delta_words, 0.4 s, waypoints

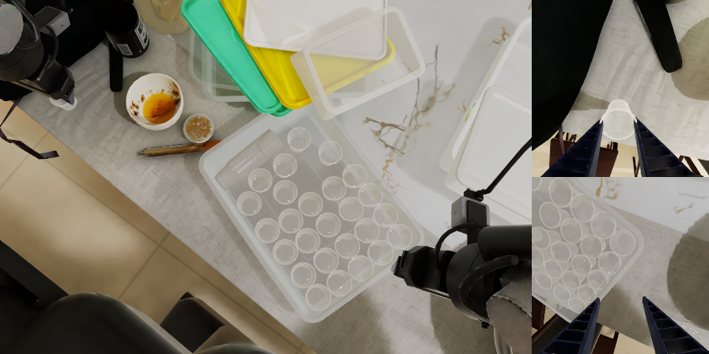R 222 704 12, -17 97 15, 94 21 -28, 55. L -377 785 333, 2 100 5, 93 0 -38, 40. Camera 821, 0 97 22, 100 0 0

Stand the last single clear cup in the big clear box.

R right 0 open 1 L right 1 up 41 near 1 close 3
